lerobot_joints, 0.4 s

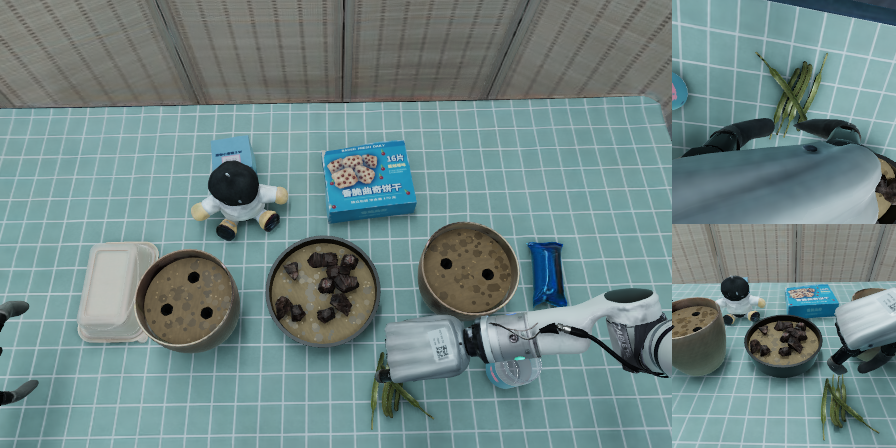R joints 62 -75 -10 -62 -139 71 32, 301 -127 93, -10 3 -99, -14 99 4, 19, tips 1 105 118, -9 126 142, -13 84 77, -31 89 70, -47 89 61. L joints -7 -65 -4 -90 87 83 7, 334 414 173, 46 -36 -81, 88 4 48, 96, tips -1 70 144, 10 156 152, 17 85 87, 30 82 75, 47 84 65. Camera 220 -23 861, 39 0 -92, -3 -100 -1
{"right_j1.pos": 62.4, "right_j2.pos": -74.9, "right_j3.pos": -10.3, "right_j4.pos": -61.8, "right_j5.pos": -139.4, "right_j6.pos": 70.7, "right_j7.pos": 31.9, "right_grip.pos": 19, "right_thumb_x.pos": 1.4, "right_thumb_y.pos": 105.4, "right_thumb_z.pos": 118.2, "right_index_x.pos": -8.6, "right_index_y.pos": 126.1, "right_index_z.pos": 141.9, "right_middle_x.pos": -13.0, "right_middle_y.pos": 83.7, "right_middle_z.pos": 76.8, "right_ring_x.pos": -31.0, "right_ring_y.pos": 89.0, "right_ring_z.pos": 70.1, "right_little_x.pos": -47.3, "right_little_y.pos": 88.6, "right_little_z.pos": 60.8, "left_j1.pos": -6.5, "left_j2.pos": -65.2, "left_j3.pos": -3.8, "left_j4.pos": -90.3, "left_j5.pos": 87.2, "left_j6.pos": 82.6, "left_j7.pos": 6.9, "left_grip.pos": 100, "left_thumb_x.pos": -0.6, "left_thumb_y.pos": 69.7, "left_thumb_z.pos": 144.3, "left_index_x.pos": 10.1, "left_index_y.pos": 156.3, "left_index_z.pos": 152.1, "left_middle_x.pos": 16.6, "left_middle_y.pos": 84.5, "left_middle_z.pos": 86.8, "left_ring_x.pos": 29.6, "left_ring_y.pos": 81.8, "left_ring_z.pos": 74.7, "left_little_x.pos": 47.0, "left_little_y.pos": 84.3, "left_little_z.pos": 65.4}

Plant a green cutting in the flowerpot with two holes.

{"right_j1.pos": 73.4, "right_j2.pos": -79.4, "right_j3.pos": -11.9, "right_j4.pos": -63.4, "right_j5.pos": -144.6, "right_j6.pos": 59.7, "right_j7.pos": 27.3, "right_grip.pos": 18, "right_thumb_x.pos": 1.4, "right_thumb_y.pos": 105.4, "right_thumb_z.pos": 118.2, "right_index_x.pos": -8.6, "right_index_y.pos": 126.1, "right_index_z.pos": 141.9, "right_middle_x.pos": -13.0, "right_middle_y.pos": 83.7, "right_middle_z.pos": 76.8, "right_ring_x.pos": -31.0, "right_ring_y.pos": 89.0, "right_ring_z.pos": 70.1, "right_little_x.pos": -47.3, "right_little_y.pos": 88.6, "right_little_z.pos": 60.8, "left_j1.pos": -6.5, "left_j2.pos": -65.2, "left_j3.pos": -3.8, "left_j4.pos": -90.3, "left_j5.pos": 87.2, "left_j6.pos": 82.6, "left_j7.pos": 6.9, "left_grip.pos": 99, "left_thumb_x.pos": -0.6, "left_thumb_y.pos": 69.6, "left_thumb_z.pos": 144.3, "left_index_x.pos": 10.1, "left_index_y.pos": 156.4, "left_index_z.pos": 152.1, "left_middle_x.pos": 16.6, "left_middle_y.pos": 84.5, "left_middle_z.pos": 86.8, "left_ring_x.pos": 29.6, "left_ring_y.pos": 81.8, "left_ring_z.pos": 74.7, "left_little_x.pos": 47.0, "left_little_y.pos": 84.3, "left_little_z.pos": 65.4}
